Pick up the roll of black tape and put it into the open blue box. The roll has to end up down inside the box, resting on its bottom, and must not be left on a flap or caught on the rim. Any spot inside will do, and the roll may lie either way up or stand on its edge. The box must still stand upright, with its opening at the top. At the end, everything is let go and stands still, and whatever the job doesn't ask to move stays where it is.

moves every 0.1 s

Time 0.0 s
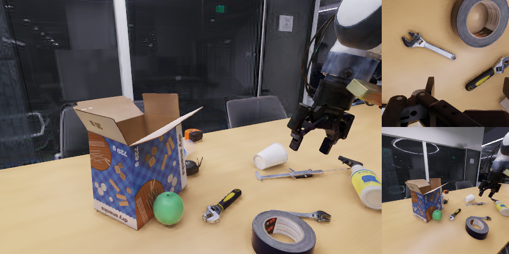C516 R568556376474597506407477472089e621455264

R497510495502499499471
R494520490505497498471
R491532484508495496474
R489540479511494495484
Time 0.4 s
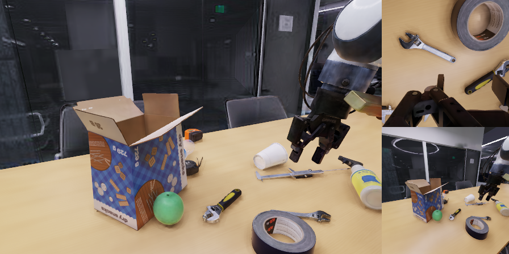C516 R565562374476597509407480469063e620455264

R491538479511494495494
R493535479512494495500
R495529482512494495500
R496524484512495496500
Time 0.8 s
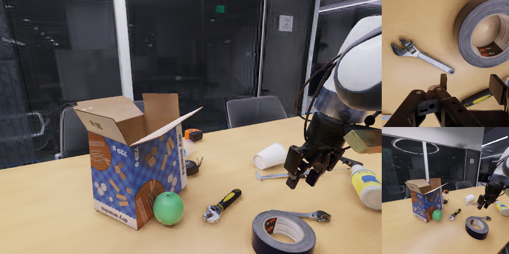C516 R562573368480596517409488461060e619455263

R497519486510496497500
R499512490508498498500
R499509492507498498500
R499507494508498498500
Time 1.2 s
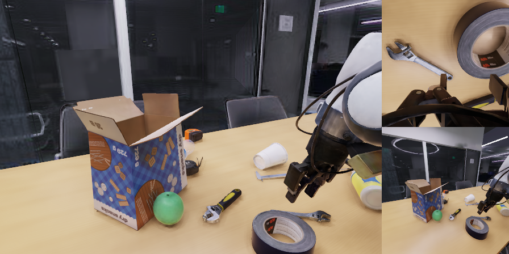C516 R561578365481595523410493457060e618455263

R499507495508498498500
R499508494507498498500
R500508495507498498500
R502508497507498498500e449507472
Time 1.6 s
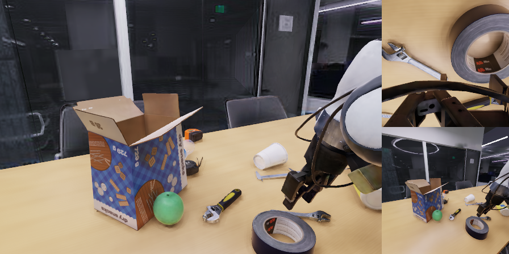C516 R558581363481594527411495455060e614455261

R505508500508497497500e452508474
R508506502506497497500
R509502503505498497500
R509499504503498498500
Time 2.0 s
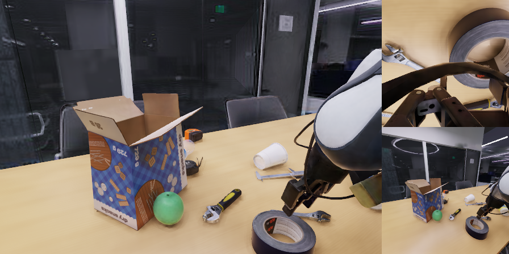C516 R558583362482593531412498453060e604456256

R508497504503499499500
R507497504
R506497504
R505497503
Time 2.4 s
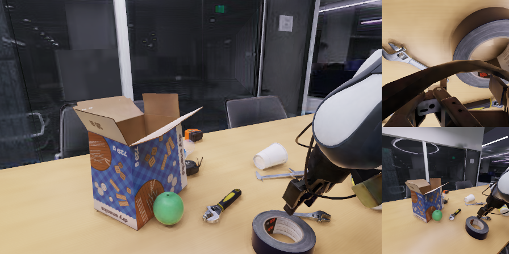C516 R559583363482593532412499453060e603457256

R504498501
R503499500
hold
hold
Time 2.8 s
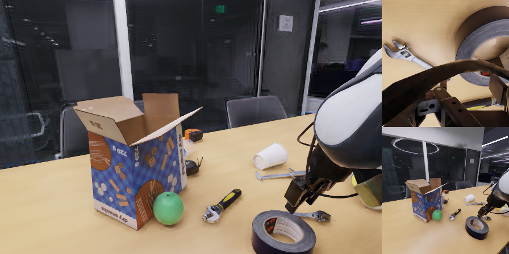C516 R560582363482593533412500453060e603457254

hold
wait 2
R499512500
R499520500
R498526500
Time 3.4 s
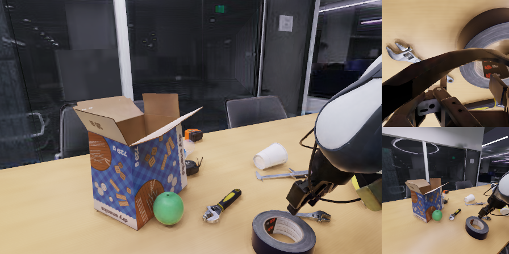C516 R561584364483592534412501453060e602456257

R495523499
R495522498
R494519499
R493517501
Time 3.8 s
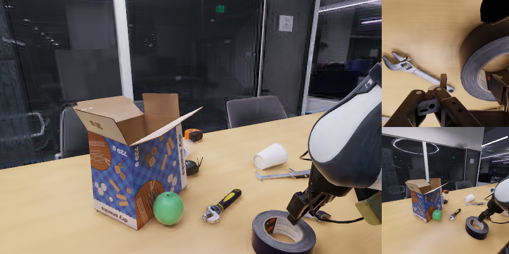C516 R562590363483593534412501453060e602454267

R493515501
R492514502e493496536
R492513503e492497535
R490512504
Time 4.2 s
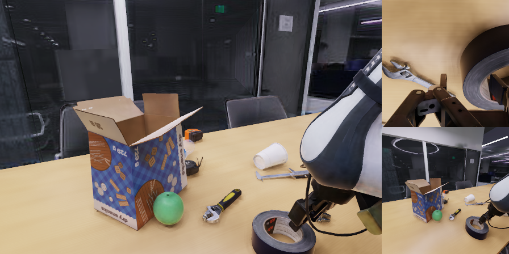C516 R563593362483593534412501453060e601453274

R489511504
R490509504
R491506505
R492504505
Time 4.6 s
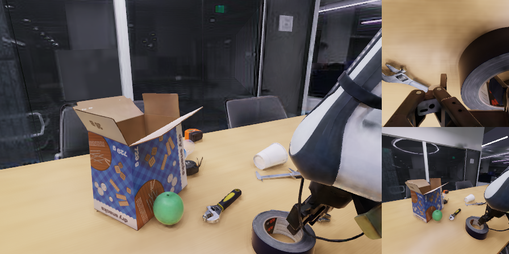C516 R562595362483593533412501453060e600452279

R493502505
R493501505
R494501505
R494501504
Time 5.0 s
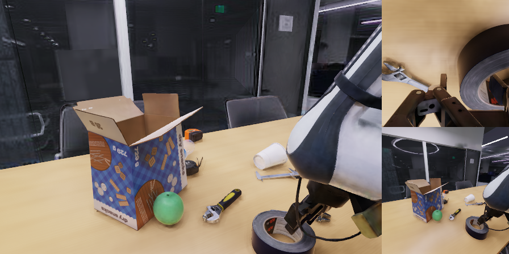C516 R561595363482593533412500453060e600452281

R496502503
R498502501
hold
hold
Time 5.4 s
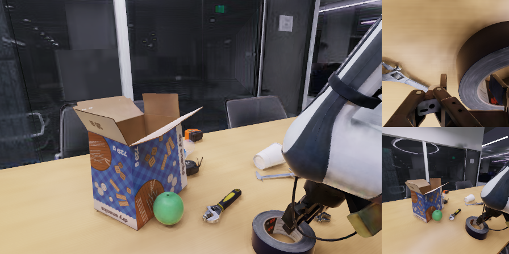C516 R560596363482593533412500453060e599452283

hold
hold
hold
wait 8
R501499499500500500460
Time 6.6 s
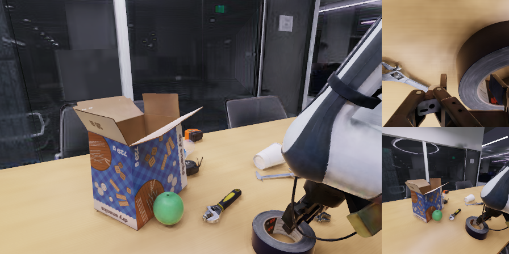C516 R560596363482593533412500453058e599452283

R501499499500500500460
R501500499500500500460
R501501498499500500460
R501501498499500500463
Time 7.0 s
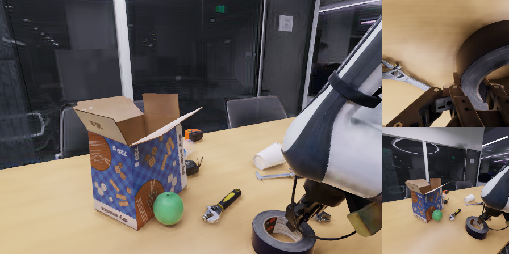C516 R560595364482593533412500453028e600452283

R501501498499500500472
R501501499499500500473
R501501499499500500473
R501501499
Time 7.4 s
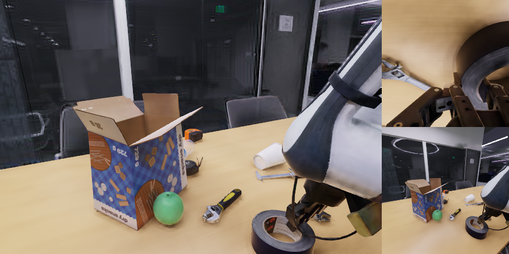C516 R560595364482593533412500452028e600452282

R501501498
R500501498
hold
R498492500
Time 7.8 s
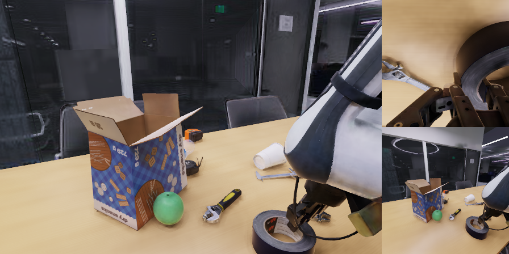C516 R560595363483593533412500452028e599452280

R495482502
R490460505
R485437510
R480418516504501500490
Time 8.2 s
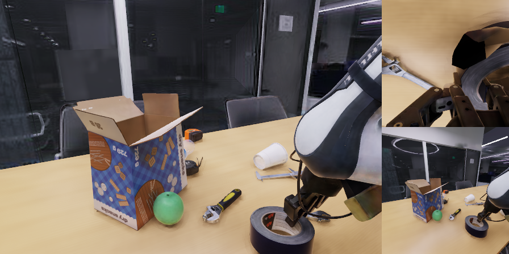C516 R558589363483595527412498452028e598455266

R483430516506501501490
R479426517506501501490
R472426517504500501490e491526449
R464419520503498501490
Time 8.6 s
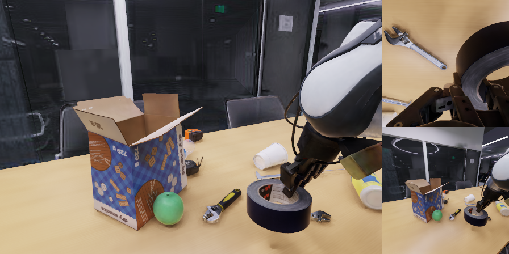C516 R555572366486594530412502452028e596462245

R467433519503498502490
R462431521503497502490
R459430522501496501490
R463442519501497502490
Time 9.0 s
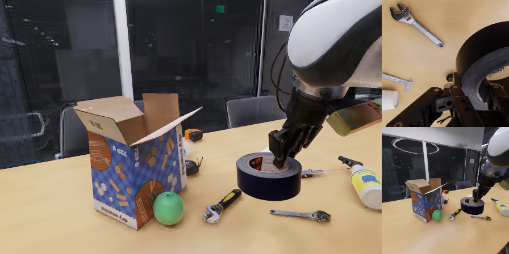C516 R550556369488595530413505451028e593466239

R457436523501496502490
R452432524501495501490
R457443521500496502490
R450439525500494502490
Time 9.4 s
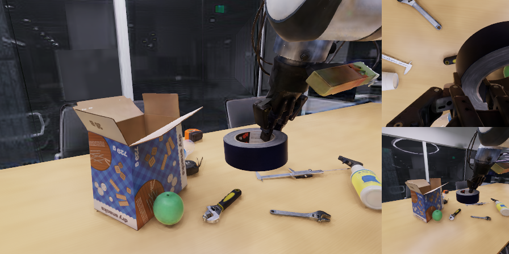C516 R543542373491595530414508449028e590465241

R446436528499493501490
R453447525499494502490
R445444530498493502490
R440442533498491500490
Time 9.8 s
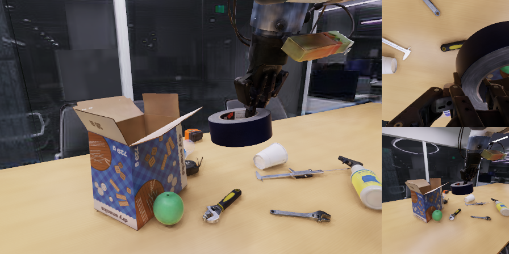C516 R534531377495596529417512445028e587462248

R447451529498492501490
R445456530498492502490e502478559
R445462531498492503490
R441464533498491502490
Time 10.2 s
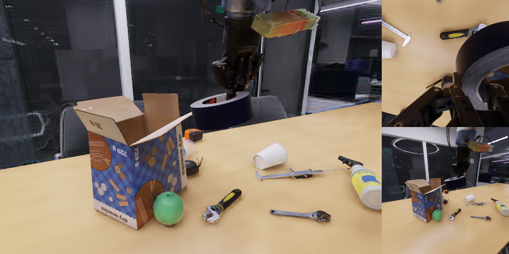C516 R525523383500596528422518441028e585458260

R447468528498492504490
R445470529497492504490
R444472531497492504490
R439473533498492504490
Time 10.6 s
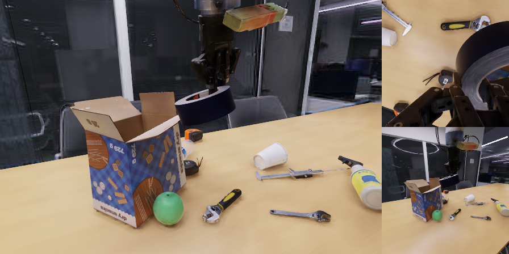C516 R515521389506596528427524436028e585456275

R444473529497493508490
R444473526496494510490
R454472523496495512490
R449474526495495512490
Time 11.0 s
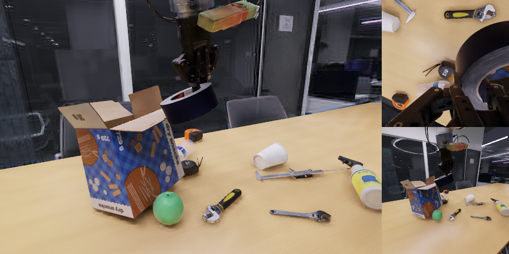C516 R506519394510595531431529434028e592455296

R443478528494495512490
R447485523493496511490
R443493523492496509490
R442497524492496507490
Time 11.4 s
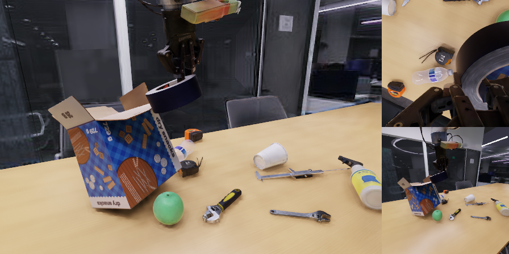C516 R496515401507595531432527432028e594460317

R440497525493496506490
R446499521493497506490
R450502520493497505490
R455504518493497505490
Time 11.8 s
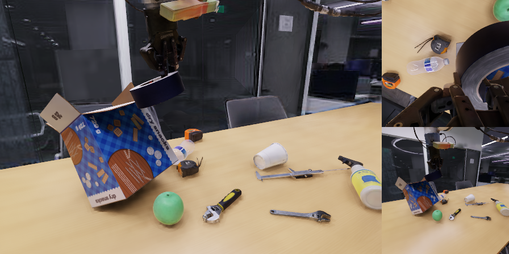C516 R486513406506595530433526430028e585469327

R458505517494497504490
R461506514494496504490
R465508512494496504490
R468509510495495503490
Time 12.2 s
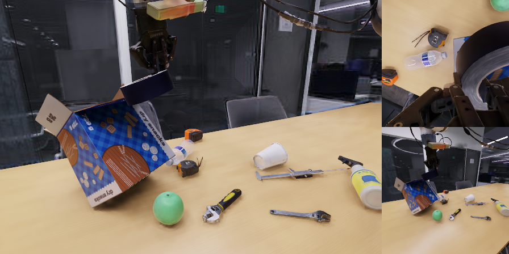C516 R480513409506595529432525431028e577475331

R471509509495495503490
R473509508495495502490
R473510507495494502490
R473511507496494502490
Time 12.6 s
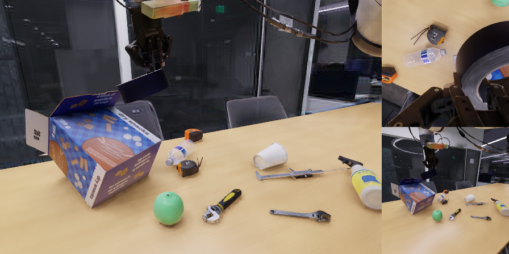C516 R477512411506596529432525431028e571479332

R475512505496494502490
R478513503496495502490
R481513502496495502490
R483513501496495502490
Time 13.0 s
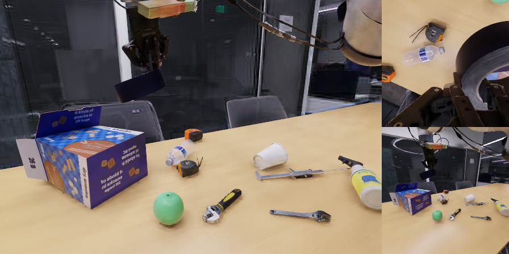C516 R475512412505596528432524430028e568482332

R483513501497494502490
R484513500497494502490
R485511500497496502490
R488507501498497503490
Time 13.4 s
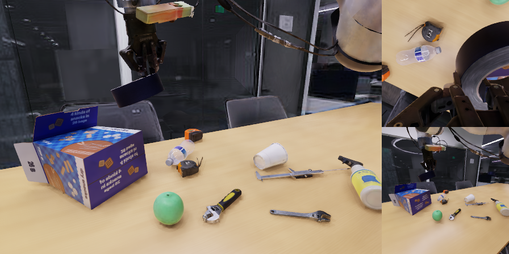C516 R473515412505596526435523428028e566484333

R492501502499498503490
R496497502
R498496502
R499497501
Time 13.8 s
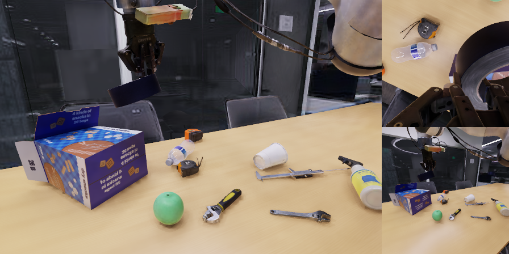C516 R471515413502597525436521426028e565485333

hold
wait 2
R502501499
R502501499
R502501499
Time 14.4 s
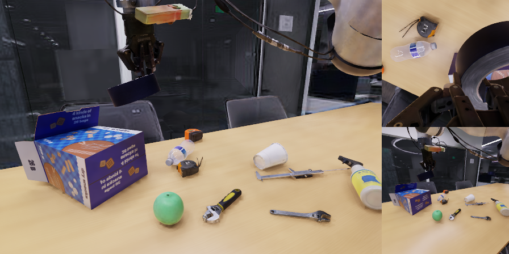C516 R470515413502597525436520426028e565485333

R502500499
R503500499
R503499500
R503498500e500499499
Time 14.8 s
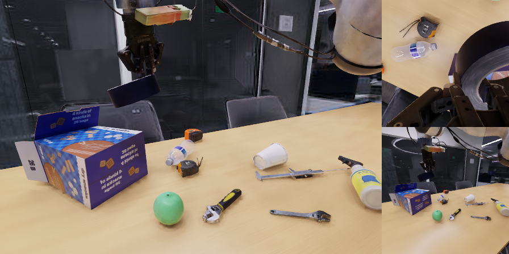C516 R471515413502597526436521426028e565485333

R502498500
hold
hold
hold
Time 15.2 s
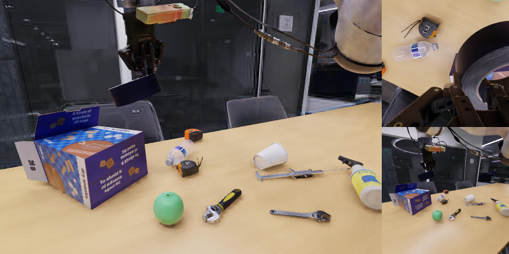C516 R471515413502597526436521426028e566484333

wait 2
R509505493
R510506492499501501490
R522509486499501502490
R531512481
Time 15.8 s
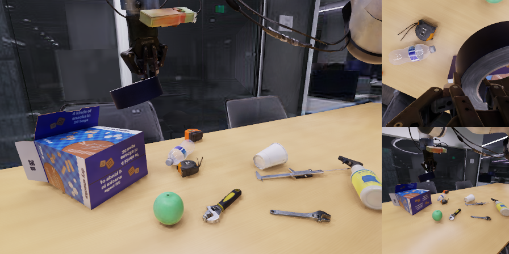C516 R473517411500597524435518426028e573480334

R539515476501500502490
R545518472502500501490
R538514476503500500490
R538516475504500500490
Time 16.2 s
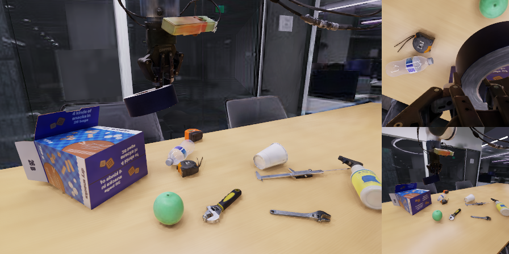C516 R484523405497598522434514426028e589469330

R535515475504500501490
R536515473504500502490
R530508480504500501490e515468442
R531508482505498501490e500468426
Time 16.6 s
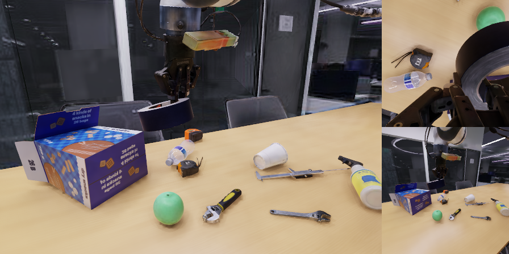C516 R494531398493598520432510427028e598461318

R526503482506497501490
R521499487507497500490
R526502489510497498490
R518499493511497496490
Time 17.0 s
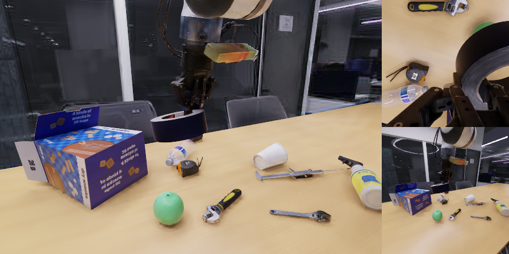C516 R502537392489598516431505428028e594455297

R518499490511496498490
R518498487511495500490
R518502481509494502490
R511499484507493502490
